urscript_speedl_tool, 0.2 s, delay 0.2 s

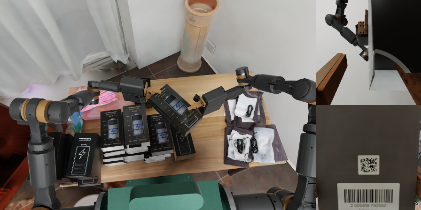R 126 798 358, -91 0 -42, 0 100 -1, 62. L -4 767 423, 98 1 -19, -1 100 0, 42. Camera 1162, -1 90 44, 100 1 0

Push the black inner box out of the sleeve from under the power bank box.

speedl(in_tool([0.000, 0.000, 0.000, 0.00, 0.00, 0.00]), a=5) # right
rq_move(49) # right
speedl(in_tool([0.001, 0.003, -0.001, 0.01, -0.24, -0.01]), a=5) # left
rq_move(126) # left
